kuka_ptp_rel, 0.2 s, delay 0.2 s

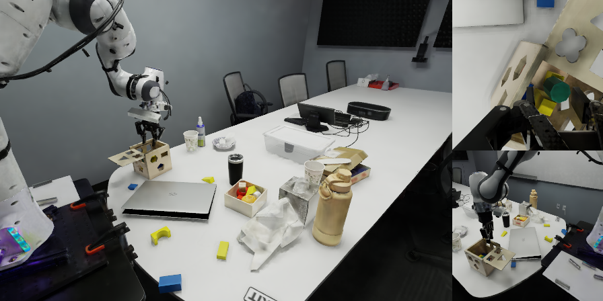R joints 14 42 22 -106 -6 139 -7, 488 377 180, -19 11 -98, -64 74 21, 46. Camera 128 -653 639, 56 70 -44, 77 -63 -1

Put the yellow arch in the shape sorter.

PTP_REL {A1 -1.33, A2 -3.94, A3 -2.47, A4 -7.39, A5 1.26, A6 3.42, A7 2.89}
GRIP(39.7)
